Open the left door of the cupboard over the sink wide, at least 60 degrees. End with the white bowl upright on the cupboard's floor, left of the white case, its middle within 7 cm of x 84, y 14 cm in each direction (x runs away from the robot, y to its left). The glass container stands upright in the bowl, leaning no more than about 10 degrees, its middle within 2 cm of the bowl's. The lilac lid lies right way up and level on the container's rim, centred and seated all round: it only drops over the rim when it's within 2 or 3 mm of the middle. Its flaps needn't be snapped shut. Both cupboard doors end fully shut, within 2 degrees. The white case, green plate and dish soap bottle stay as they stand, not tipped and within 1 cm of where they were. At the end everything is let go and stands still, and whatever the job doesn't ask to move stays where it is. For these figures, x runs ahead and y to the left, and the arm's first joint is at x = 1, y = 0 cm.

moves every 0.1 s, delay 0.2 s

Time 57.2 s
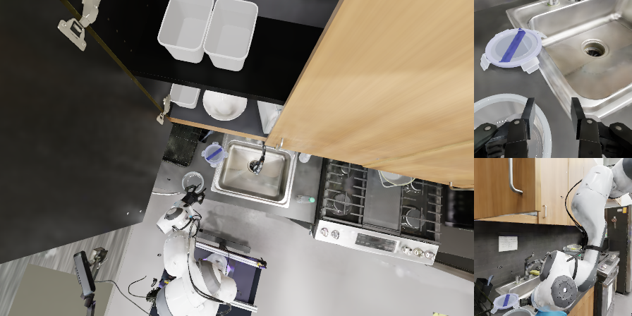C579 R449817260551556566577505437042e465683168

R489507500502498502500
R490505501502498502500
R491503501502498502500
R491502501503498502500
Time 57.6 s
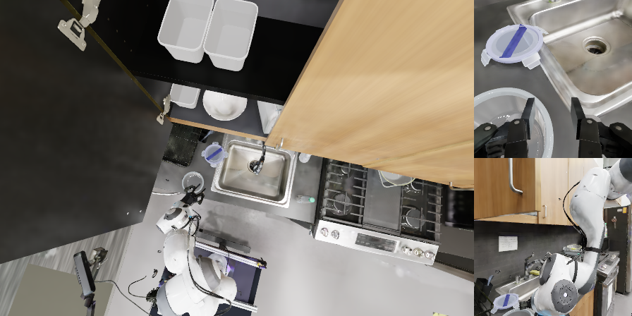C579 R448819260550556566577504437042e464684170

R492502500503498502500
R493502499502498502500
R496502499
hold
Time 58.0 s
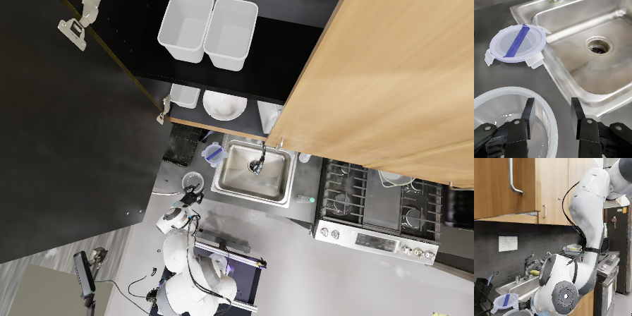C579 R447819260549556567578506438042e464685171

hold
R502500499
R502500498
R502500498
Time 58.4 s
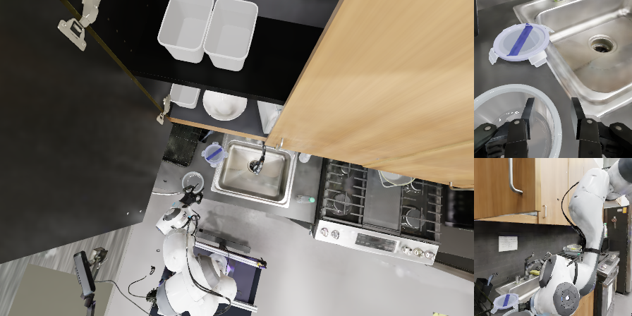C579 R446820260548556568578507438042e464685172

R502500499
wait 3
R500507500
R499514500
R499520500
R498523501
R498522502
R497516503
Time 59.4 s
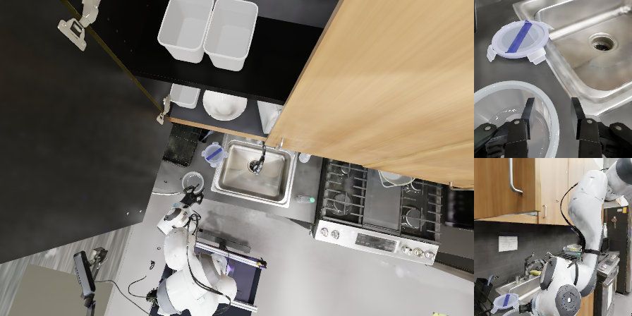C579 R446822260547556568579508439042e464686173

R496513505
R496511506
R496511506
R496513506
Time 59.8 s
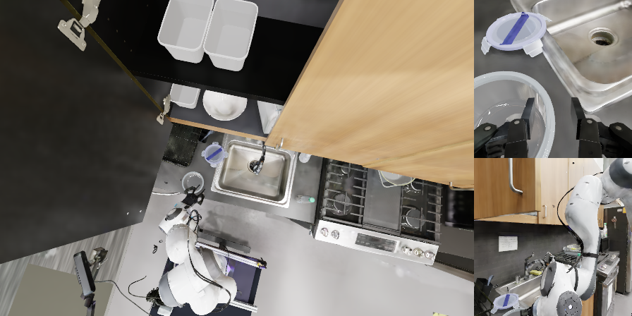C579 R446827259547557568579508439042e464688177

R496513506
R496511505
R497508505e503510515
R497505505e503508513
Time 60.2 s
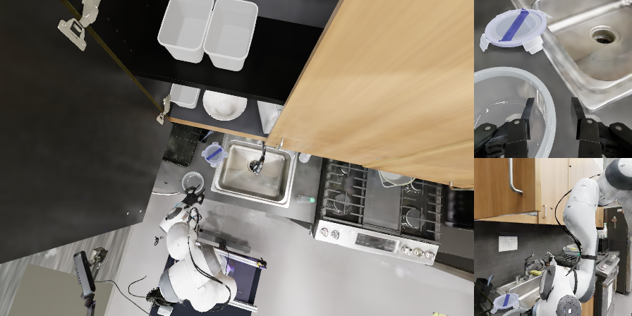C579 R446829259547557568579508439042e464689180

R497503505501501499460
R497502505500501499460
R497502505500501499462
R498503504500501500472
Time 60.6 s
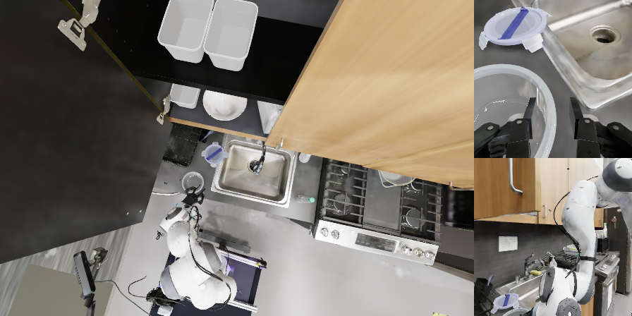C579 R446830259547556568579507439038e464690181

R499503502500501500482
R500503500499500500487
R500503500499500500487
R500503500499500500487
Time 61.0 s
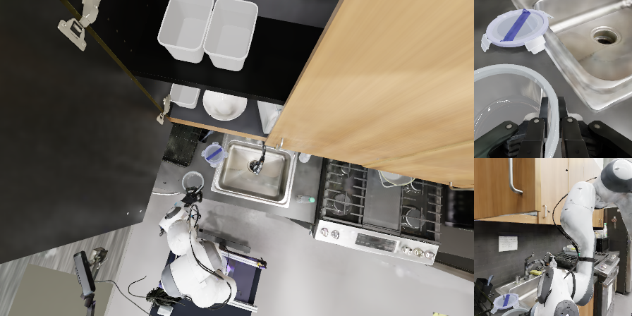C579 R445830261548555568578508439013e465691183

R500503500
R500503499
R500503499
R500503499
R500503499
R500503499
R500503499
R500503499
R500503499
R500503499
R500503499
R500503499
R500503499
R500503499
R500503499
R500503499
R500503499
R501488491
R501474483
R508457478
R514440475
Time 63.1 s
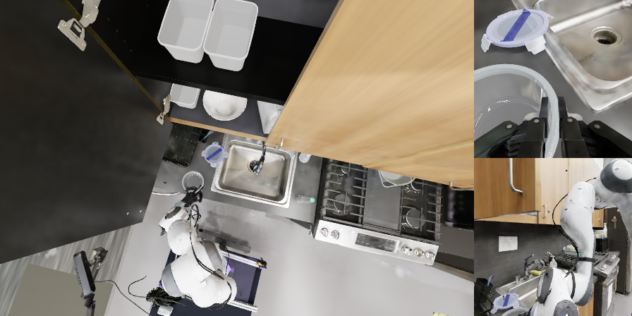C579 R445830261548556568578508438013e465691182

R531424484
R530429491505499498490
R540424496506499498490
R546423498505500498490
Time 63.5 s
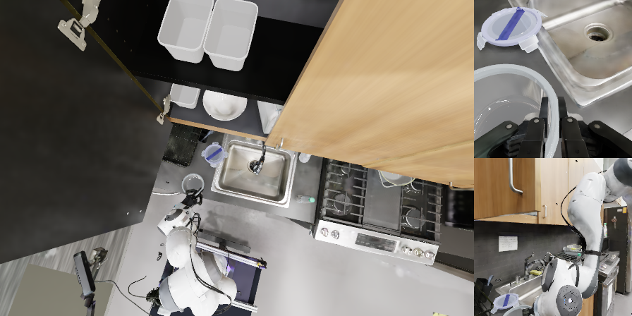C579 R446825256547560564578505438013e466686174

R537437497504500499490
R541430499505500499490
R539424499505500500490
R529435498505500500490
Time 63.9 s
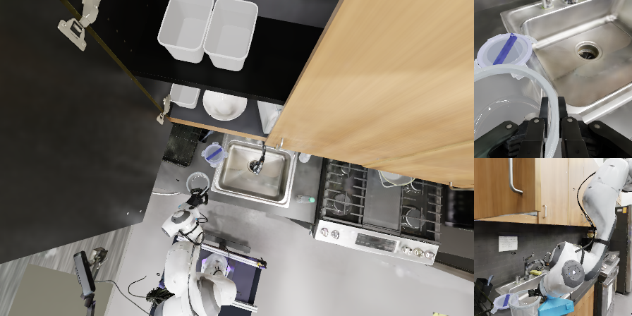C579 R459810257548559565578504438013e465679154

R530427499506500500490
R527420499506498500490
R527411500506497501490
R520424499506497501490
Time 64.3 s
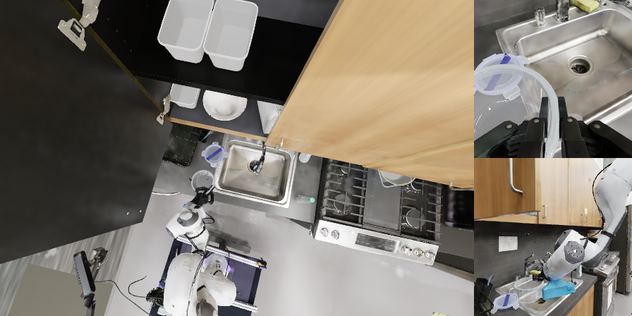C579 R469797259549559564578504438013e464677140

R514419499507497501490
R510416498506496501490
R507407499506496502490
R502422499507496502490
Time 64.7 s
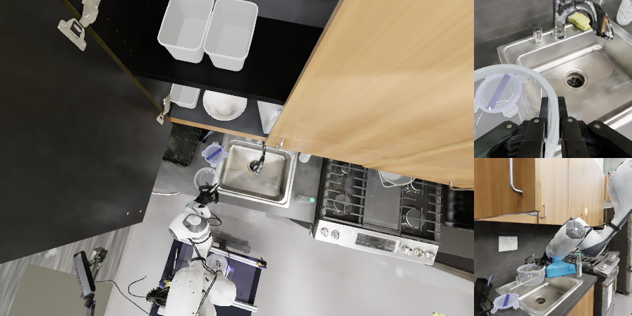C579 R476782261548558565579503439013e463678127

R499416500508495502490
R497414501507494502490
R496428501506495503490
R498420502507496503490
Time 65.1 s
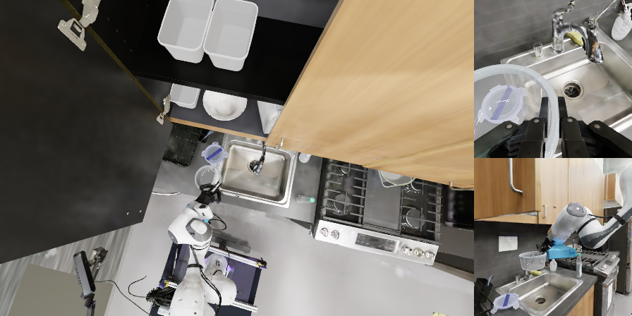C579 R480763262547558566580503441013e465680115

R500415502506496502490
R499429500506497502490
R500421501506497502490
R501416501505497503490
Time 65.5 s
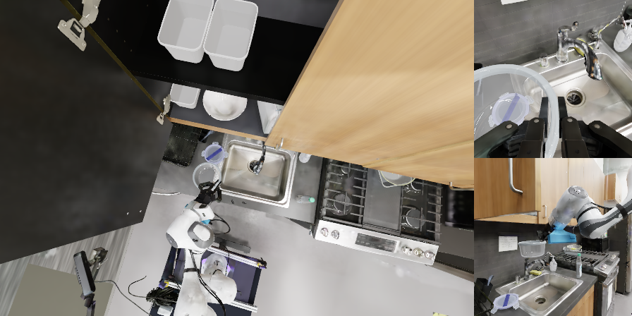C579 R481747264544558569583504444013e469682109

R500429499505497503490
R500421500505497503490e514508482
R501417500505496503490e513507485
R502407501504496504490
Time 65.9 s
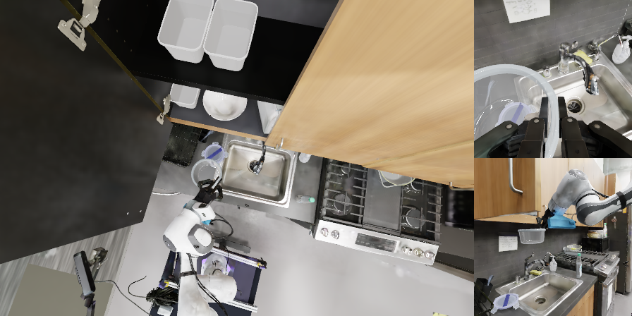C579 R483732266543557570584504445013e472683106

R500422499505496504490
R501420499505496504490
R501418499504496504490
R502409501504495504490
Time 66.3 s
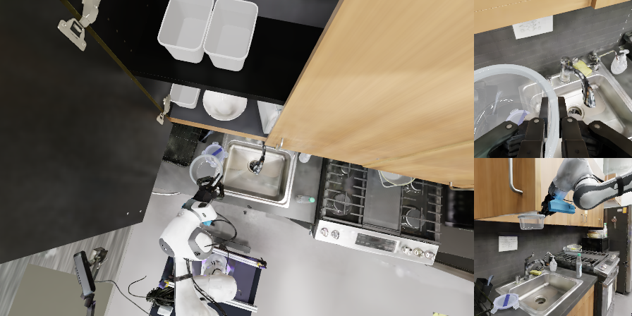C579 R485714268541557571585504447013e474683105

R500425501504496504490
R500422503504495504490
R501421505503495504490
R502411507503495504490
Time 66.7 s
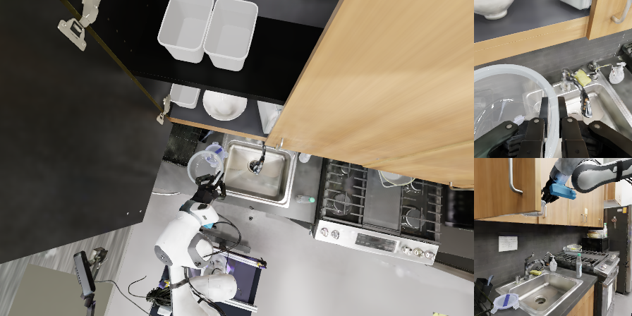C579 R488694269539556573586505450013e478683107

R500426505504496504490
R503426515504495504490
R505427523503494505490
R508435534503495505490
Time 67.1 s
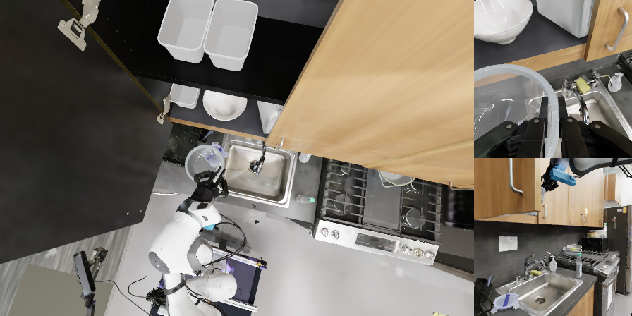C579 R490677271537556574588505452013e479681112

R510443541503497504490e498489551
R509453546504498503490
R504463535504498503490
R505468536504498503490
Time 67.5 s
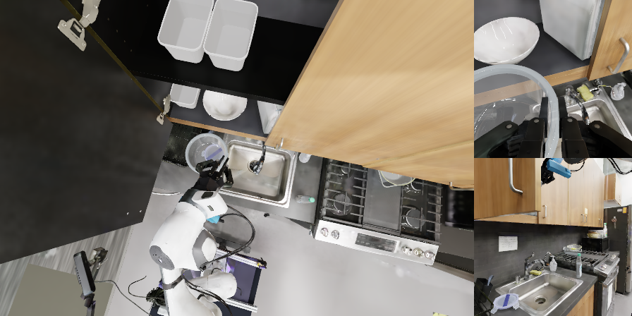C579 R493665280534557575589506455013e479678123

R507470536504498503490
R510470539505498503490
R507470531506498503490
R507470534506498503490
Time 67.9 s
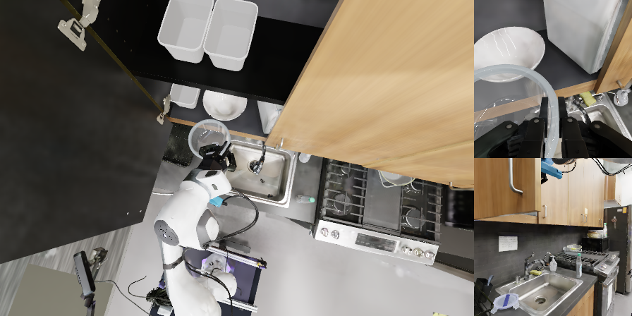C579 R496665293534559574589505455013e478677136

R506468537507498503490
R507467543507498503490
R505466535508498502490
R505467538508498502490
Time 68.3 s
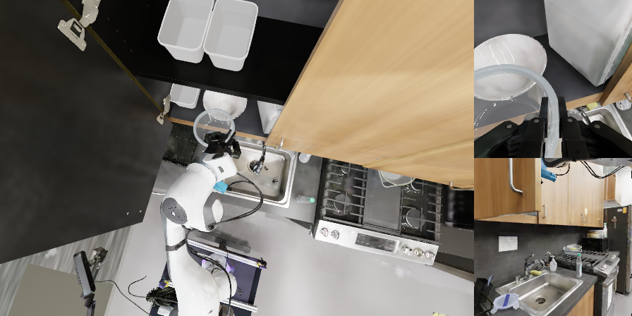C579 R499666303534560572589505454013e476678147

R505467540508498502490
R504465532508498502490
R505465535508498501490
R506466538508498501490
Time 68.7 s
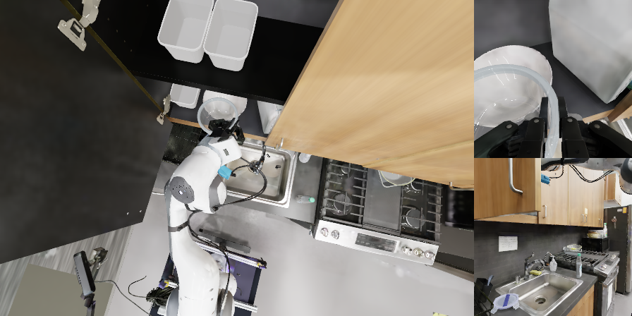C579 R502667315534560572589506454013e475680159

R503465531507498501490
R504467534507498501490
R503467535507498501490
R501466529507498501490
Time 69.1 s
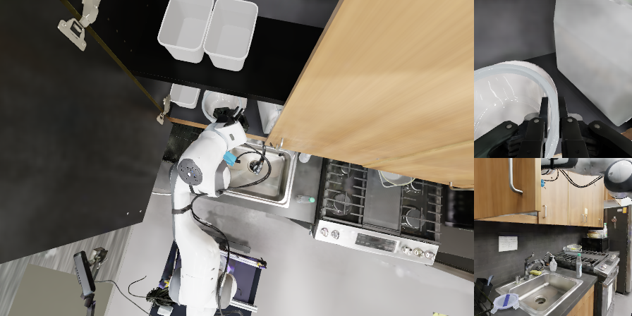C579 R505668326533560573589506455013e475685172

R499472525507499501490
R496476519507499501490
R493479514506498501490
R491475507506498501490
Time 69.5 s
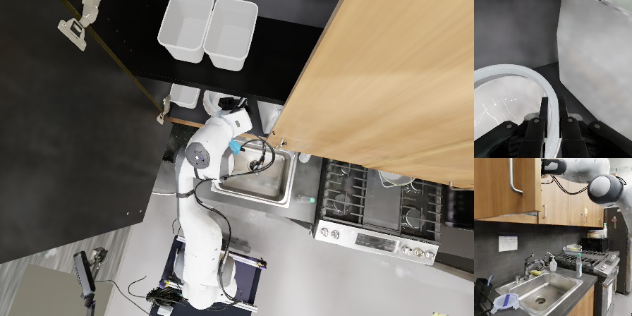C579 R509670336533560573589507454013e476692185

R490474501506498501490
R489473497507498501490
R488473494507498501490
R489474493507498501490
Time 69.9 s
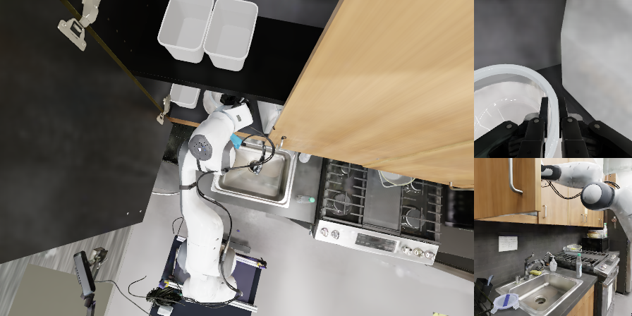C579 R510674341534560573588506454013e476696190

R489475493507498501490
R489476492507498501490
R489477491507498502490
R488474489507498502490
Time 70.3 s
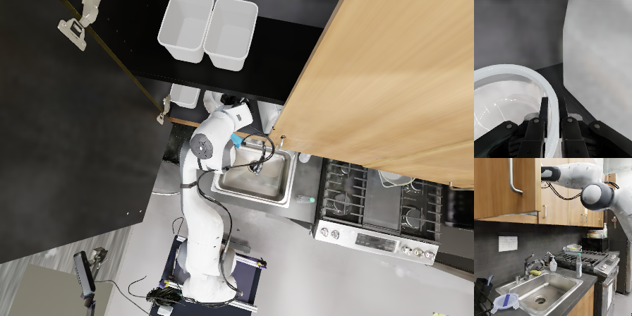C579 R510676342534560573589506454013e476697190

R488472487506498502490
R488469486506499502490
R487468486506499502490
R487468486506499502490
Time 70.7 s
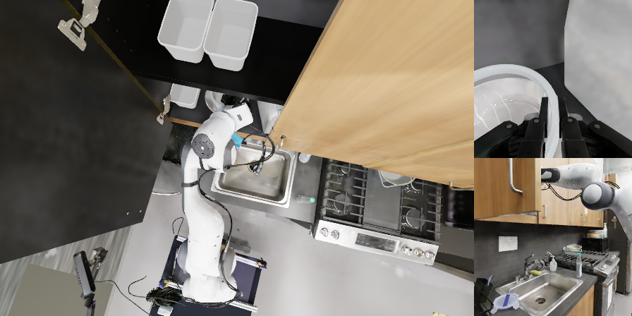C579 R510678343533559573589506455013e476696190

R487468486506499502490
R489470487506499502490
R494475488505500502490
R498484491503500501490
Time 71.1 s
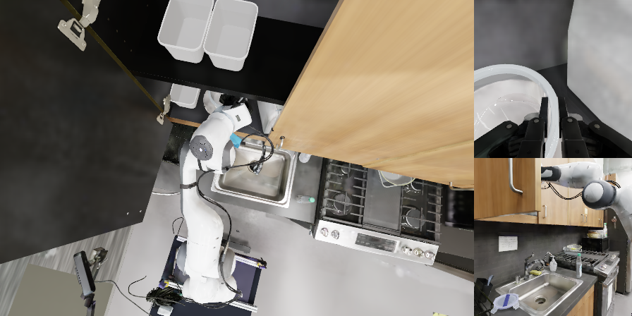C579 R508675342532558575589507456013e476695188

R501492495
hold
R500502503
R499502505
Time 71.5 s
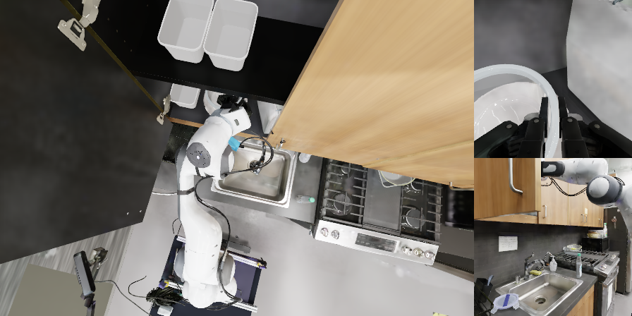C579 R507670339532556576589510456013e475692185

R499500504
R499498503
R500498503
R500498503
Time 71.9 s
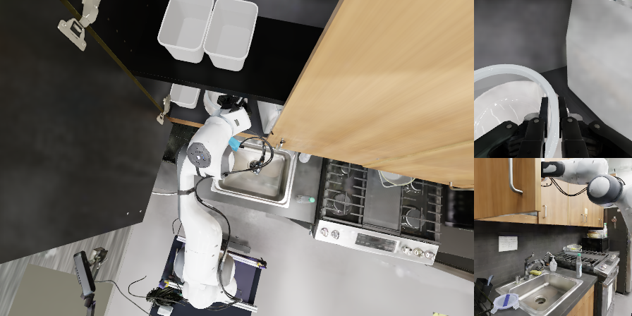C579 R507670339531556576589510456013e475692184

R501498503
R501498503
R501498503
R501499503
R501499502
hold
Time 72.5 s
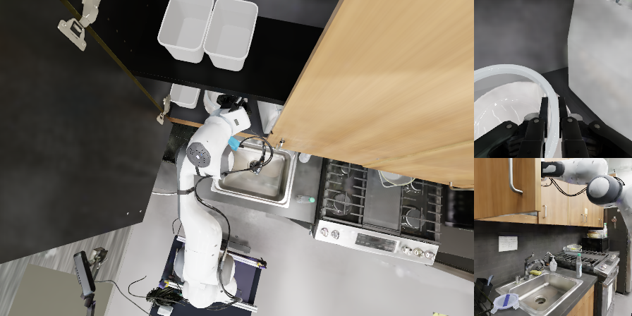C579 R507670339531556577589510456013e475692185

hold
R502500499
R501501498
R500501498
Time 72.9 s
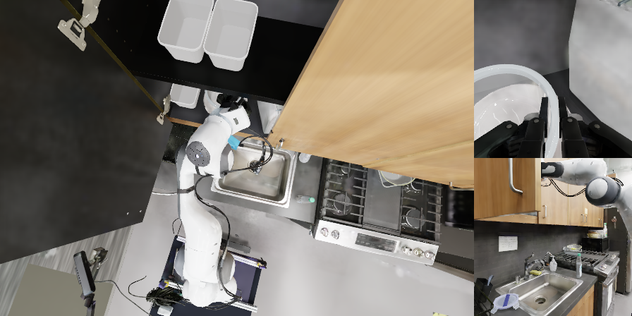C579 R507670340532555577589509456013e475693186

R499502498
R499502498
R499502498
R498510497
R498516496
R497517496498500501490
R496517494
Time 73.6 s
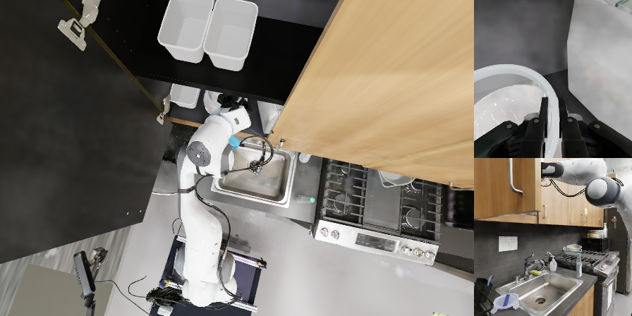C579 R507670340532555577589509456013e475693186

R495514493
R495512492
R495509491
R496509491
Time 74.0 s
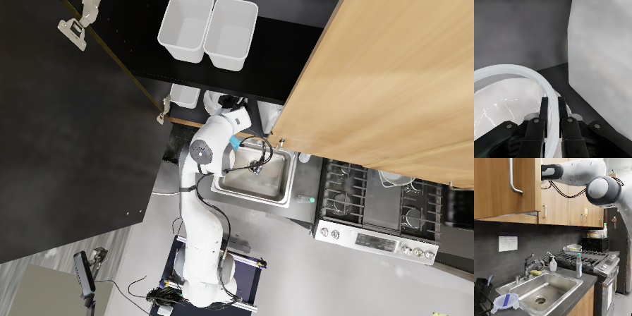C579 R507675341532558575589510456013e475693185

R497509491
R497506492
R497507492
R497508492
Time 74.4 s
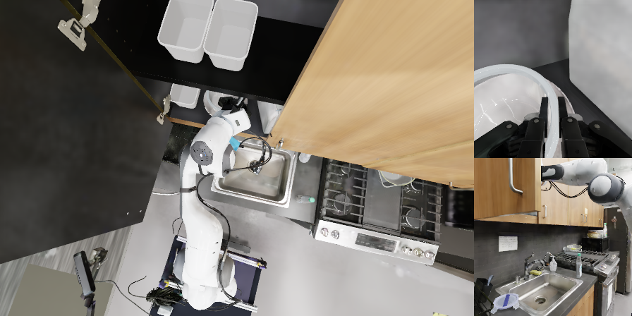C579 R507678340531558575589510456013e475691183

R497506492
R497504493
R498502493
R498502493
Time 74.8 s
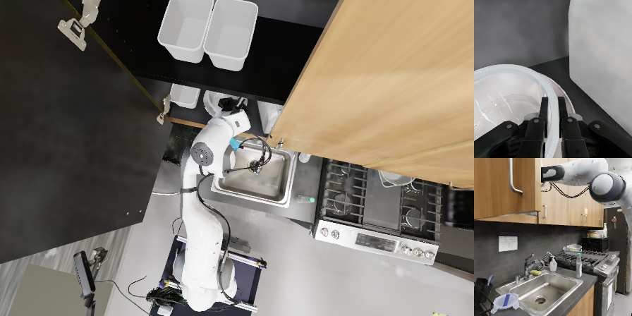C579 R507680340531558576589510456013e475690182

R497502494
R497502494
R497503494
R499505495
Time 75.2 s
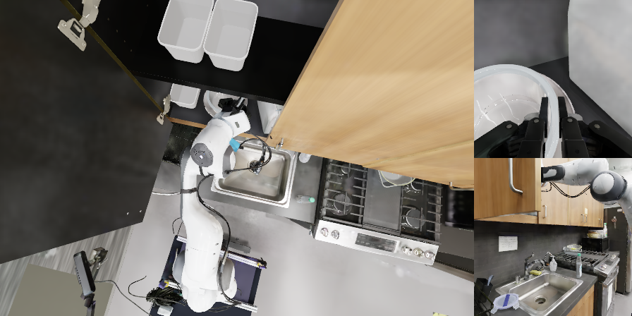C579 R507679340531557576589510456013e475690181

R501505496
R502504498
R502503500
R500502501
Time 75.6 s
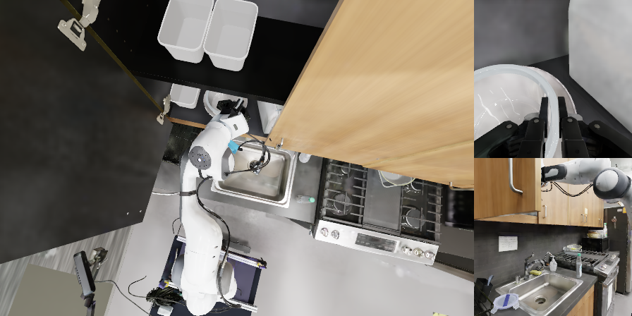C579 R506680338531557576589510456013e475688179

R500501502
R499501502
hold
hold
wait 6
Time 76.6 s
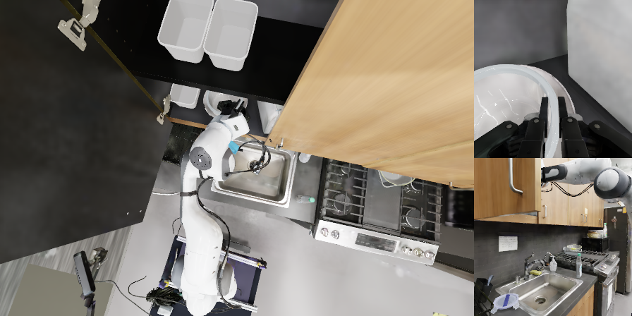C579 R506680338531557576589510456013e475688178

hold
hold
hold
hold
